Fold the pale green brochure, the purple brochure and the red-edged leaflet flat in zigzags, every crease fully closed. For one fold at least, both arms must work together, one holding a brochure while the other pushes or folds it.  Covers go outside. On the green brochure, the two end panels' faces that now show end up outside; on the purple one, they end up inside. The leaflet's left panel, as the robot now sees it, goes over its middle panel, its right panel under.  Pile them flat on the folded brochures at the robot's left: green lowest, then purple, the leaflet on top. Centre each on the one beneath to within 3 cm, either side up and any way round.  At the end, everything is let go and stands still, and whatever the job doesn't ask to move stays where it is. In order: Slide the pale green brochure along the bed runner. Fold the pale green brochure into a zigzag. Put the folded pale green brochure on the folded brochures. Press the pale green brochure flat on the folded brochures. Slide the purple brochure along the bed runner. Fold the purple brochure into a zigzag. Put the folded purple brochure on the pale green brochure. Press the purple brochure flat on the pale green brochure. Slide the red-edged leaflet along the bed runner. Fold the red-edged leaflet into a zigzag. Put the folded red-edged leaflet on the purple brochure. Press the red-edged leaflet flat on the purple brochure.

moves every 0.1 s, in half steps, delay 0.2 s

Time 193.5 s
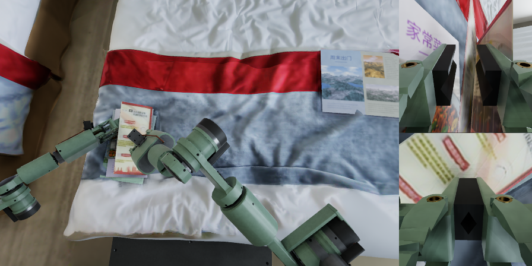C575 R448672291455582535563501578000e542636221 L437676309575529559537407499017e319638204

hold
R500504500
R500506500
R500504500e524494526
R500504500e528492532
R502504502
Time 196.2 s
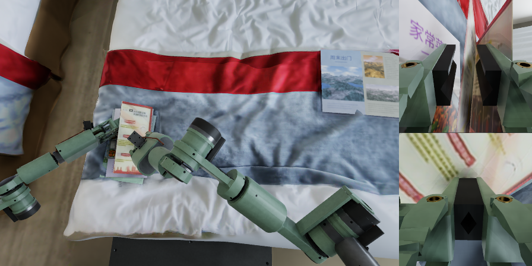C575 R446675290454582535563501578000e550634230 L437676309575530559537407499017e317636203

L373456464e406424444
L438484478e456460471
L485498493
hold
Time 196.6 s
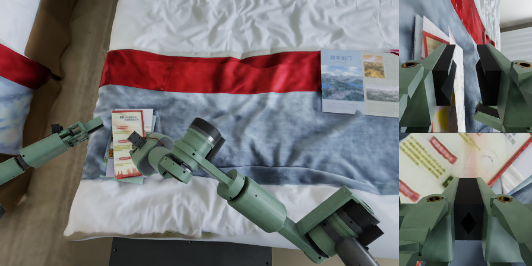C575 R446675290455582535563502578000e550634230 L417669304575529559537407499017e305627197

hold
hold
hold
hold
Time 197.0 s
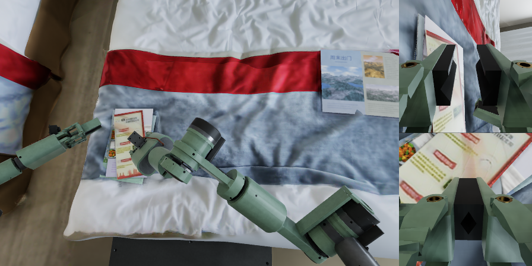C575 R446675290455582535563502578000e550634230 L417669304575529559537407499017e304626196

R484508505e488496499
R459522515e466486498
R453524515e462482499
R474512506e480490499
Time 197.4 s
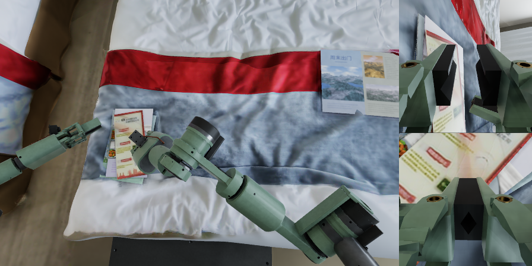C575 R445678292456582535563501577000e549633230 L417669304575529559537407499017e304626196

R494500500
hold
hold
hold
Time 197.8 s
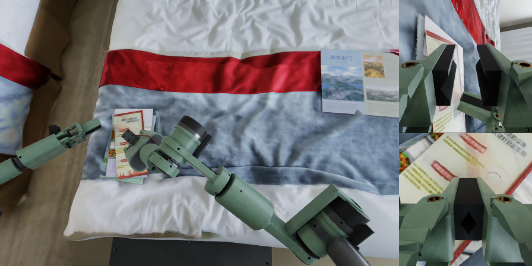C575 R441680293455582535563502578000e545631230 L417669304575529559537407499017e304626196

hold
R498502500
R500504500
R500504500
R500506500
R500506500
R500506500
R500506500
R500504502
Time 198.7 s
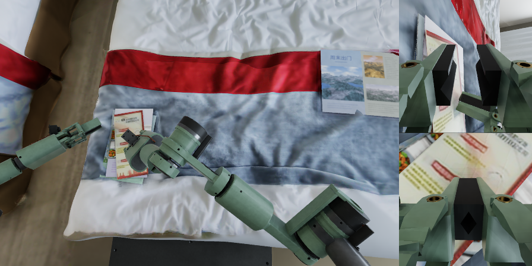C575 R440681293455582535563501578000e545632230 L417669304575529559537407499017e304626196

R500506500e507496510
R500506500e507496510
R500500500
R500500500
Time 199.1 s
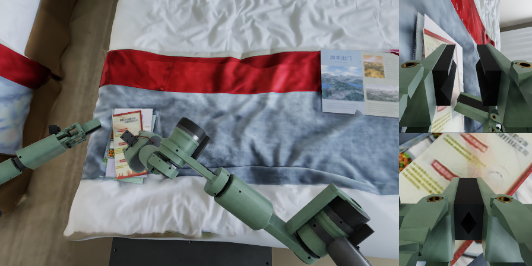C575 R439681293454582535563501578000e545631230 L417669304575529559537407499017e304626196

hold
hold
R520460493
R539418487
R559414484500500500525
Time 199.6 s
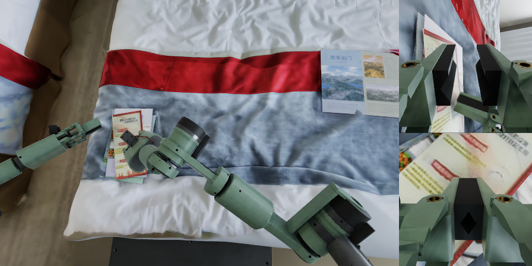C575 R440680292455582535563501578000e546631231 L417669304575529559537407499017e304626196

R571426479500500500525
R577434479500500500540
R579432479500500500529
R579430479502500500540
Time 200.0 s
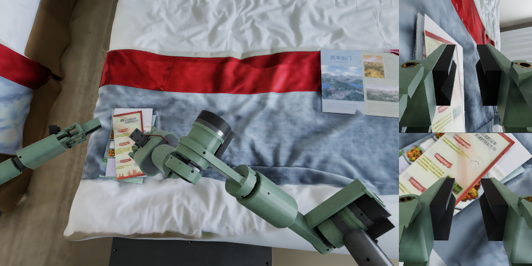C575 R453664288455582535562501578026e554631235 L417669304575529559537407499017e304626196

R577430479502500502531
R545460489500502500520
R512492499500502500507e498502496
R500500498e495506492
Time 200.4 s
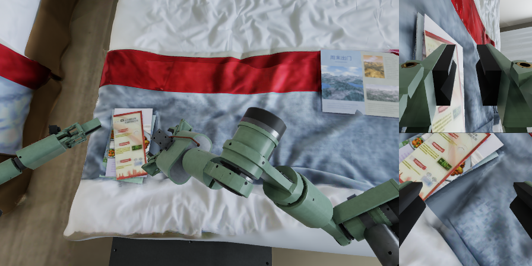C575 R469650284455582535563501578071e563631238 L417669304575529559537407499017e304626196

hold
hold
hold
hold
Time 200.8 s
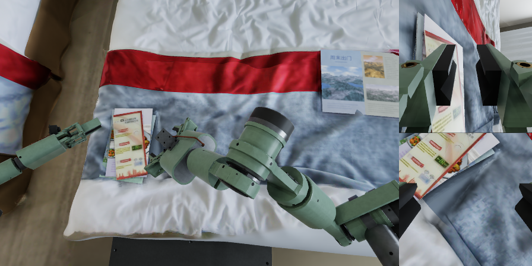C575 R470650284455582535563501578074e563631237 L417669304575529559537407499017e303625196

L484476497500500500530
L469450492500500500530
L463444492500500500540
L463444490500500500533
L480470493500500502524
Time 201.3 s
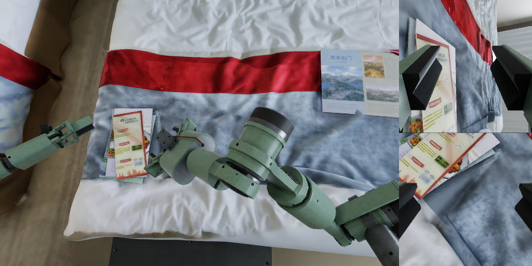C575 R470650284455582535563501578074e563631237 L414662303576529559537407499047e300621196

L492494499500500502511
hold
hold
hold
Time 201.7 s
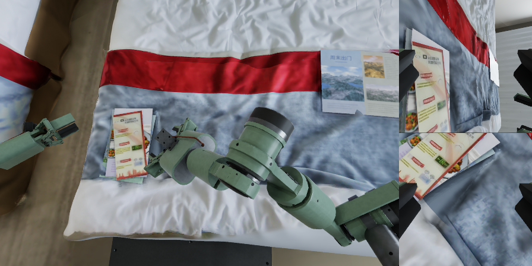C575 R470650284455582535563501578074e563631237 L409656302575529559538407498075e295615195

hold
hold
hold
hold
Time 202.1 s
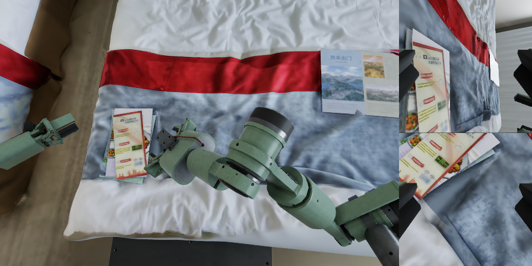C575 R470650284455582535563501578074e563631237 L409656302575529559538407498075e295615195

hold
hold
hold
hold
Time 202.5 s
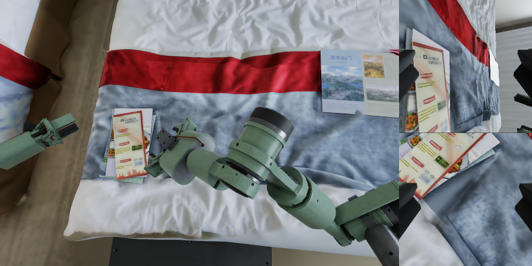C575 R470650284455582535563501578074e563631237 L409656302575529559538407498075e295615195

hold
hold
hold
hold
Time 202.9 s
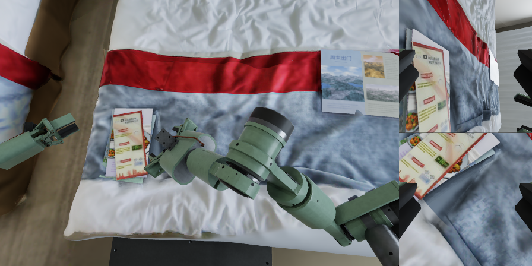C575 R470650284455582535563501578074e563631237 L409656302575529559538407498075e295615195

done
